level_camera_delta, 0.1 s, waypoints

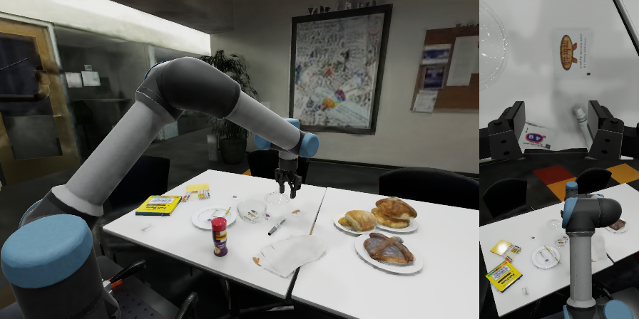R 186 425 900, 0 100 0, 55 0 -84, 54. Camera 527, -1 29 96, 100 3 0

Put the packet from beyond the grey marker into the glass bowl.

R543555502500494500499
